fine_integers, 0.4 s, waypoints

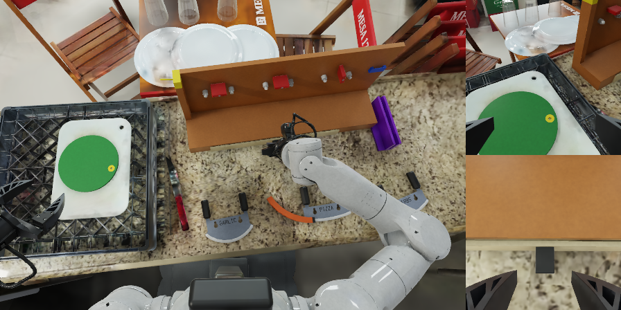R 446 -162 87, 47 7 -88, 15 -99 0, 43. L 257 415 319, 76 -31 -57, -39 -92 -1, 90. Camera 137 4 974, 30 -1 -95, 0 -100 1
44555,-16154,8667,-29985,-2200,-7630,4261,25711,41496,31931,25882,-5292,13597,8980

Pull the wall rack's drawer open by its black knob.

46648,-15835,3801,-30063,-2133,-7524,4220,25711,41496,31931,25882,-5292,13597,8980
